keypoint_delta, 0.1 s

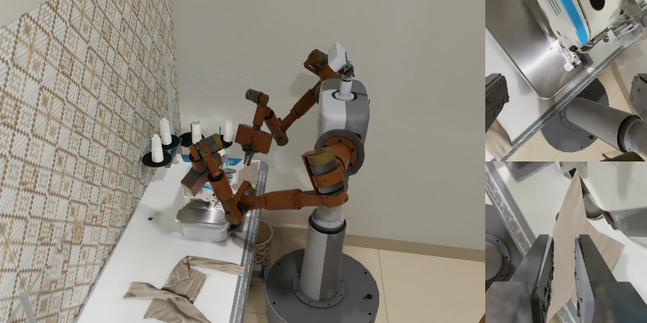R 20 1158 1688, -25 91 -32, -79 0 61, 8. L -130 1012 1344, 6 83 56, 61 -47 63, 60. Camera 1330, 0 56 83, 100 0 0

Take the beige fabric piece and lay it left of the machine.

R494464497507496489517496473 L535502537511496497485480536
